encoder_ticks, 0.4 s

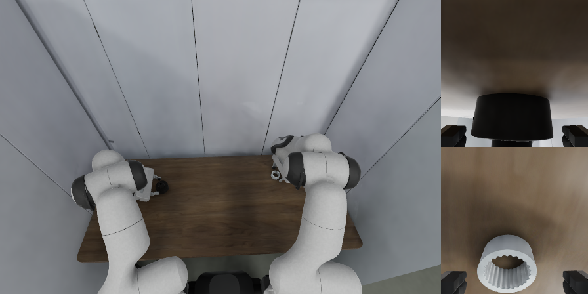R joints -9 41 -5 -107 31 131 87, 580 -339 36, -11 37 -92, -98 -21 3, 78. L joints 20 50 9 -101 -61 96 20, 527 360 32, 4 -91 -42, 100 5 -3, 78. Camera -89 35 1067, 65 -3 -76, -4 -100 1
1945,2510,1995,836,2405,3540,3033,78,2281,2617,2153,895,1350,3135,2271,78

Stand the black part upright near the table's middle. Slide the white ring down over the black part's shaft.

1945,2532,2003,842,2415,3574,3018,78,2264,2613,2148,871,1336,3175,2296,78
